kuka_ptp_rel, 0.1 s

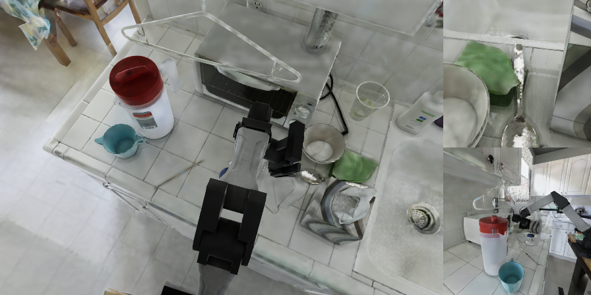R joints -1 135 103 -48 62 81, 470 -136 52, 7 -89 -46, -100 -6 -4, 48. Camera 155 -15 800, 39 11 -91, 26 -96 -1

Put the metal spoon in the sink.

PTP_REL {A1 -0.90, A2 0.49, A3 -0.37, A4 2.16, A5 -0.15, A6 -1.52}
GRIP(48.5)
